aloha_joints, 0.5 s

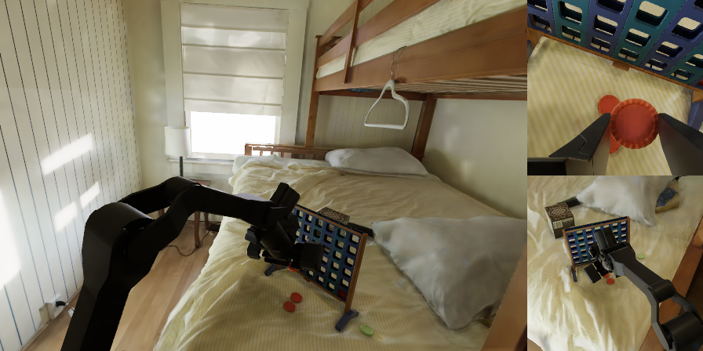R joints -11 115 87 -26 7 -12, 503 -115 123, 56 -22 -80, -8 -97 21, 28. Camera -36 -271 536, 86 41 -31, 44 -90 6
[-0.186, 1.999, 1.521, -0.462, 0.115, -0.204, 0.32]

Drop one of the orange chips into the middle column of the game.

[-0.178, 2.012, 1.765, -0.419, 0.165, -0.534, 0.25]
